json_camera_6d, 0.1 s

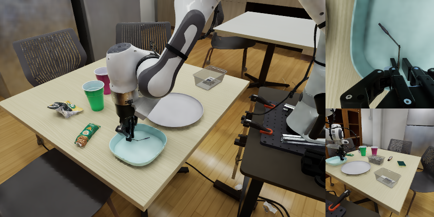R -123 105 833, 0 81 58, -36 54 -76, 16. Camera 583, -1 -82 -58
{"arm": {"position": [-0.123, 0.105, 0.833], "rotation": [0.934, 0.204, -0.294, -0.358, 0.543, -0.760], "gripper": 0.016}}

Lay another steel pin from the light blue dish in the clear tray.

{"arm": {"position": [-0.123, 0.105, 0.833], "rotation": [0.934, 0.204, -0.294, -0.358, 0.543, -0.760], "gripper": 0.000}}
